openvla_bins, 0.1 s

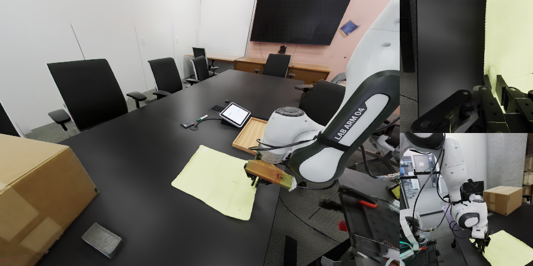R 233 214 607, -5 81 59, -89 -30 34, 8. Camera 574, 2 -82 -57

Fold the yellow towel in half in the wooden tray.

117 113 125 129 127 131 0
